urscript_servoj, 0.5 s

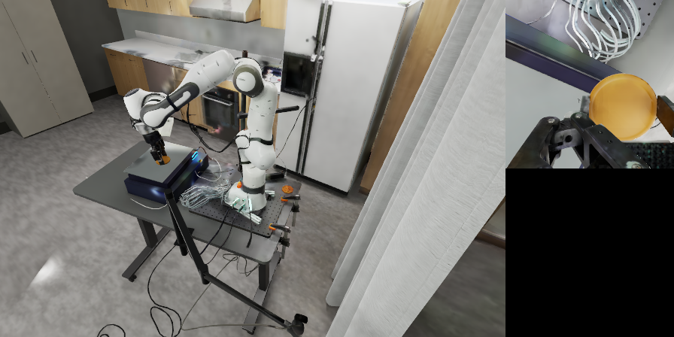R joints -130 -9 -31 -131 -7 112 -5, 133 -424 278, -8 15 -99, 88 47 -1, 67. Camera 932 363 1027, -73 -29 -61, -37 93 0
servoj([-2.2659, -0.1632, -0.5418, -2.2804, -0.1227, 1.9524, -0.0814])
rq_move(60)

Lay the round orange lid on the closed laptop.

servoj([-2.3174, 0.1028, -0.6044, -2.0691, 0.0237, 1.9788, -0.1953])
rq_move(176)
